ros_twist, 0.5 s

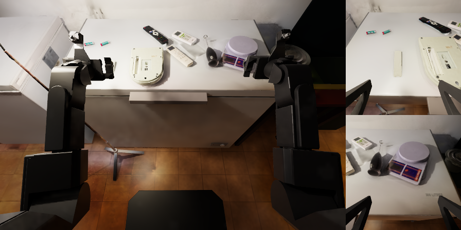R 657 -291 151, 87 0 -50, 0 -100 1, 99. L 656 288 145, 86 0 -50, 0 -100 -1, 99. Base. Camera 219 22 530, 51 -1 -86, -1 -100 0

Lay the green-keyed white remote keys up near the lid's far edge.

right_twist: {linear: {x: 0.000, y: 0.000, z: 0.000}, angular: {x: 0.00, y: 0.00, z: 0.00}}
right_gripper: {position: 0.099}
left_twist: {linear: {x: 0.000, y: 0.000, z: 0.000}, angular: {x: 0.00, y: 0.00, z: 0.00}}
left_gripper: {position: 0.099}
cmd_vel: {linear: {x: 0.049, y: -0.002}, angular: {z: -0.001}}
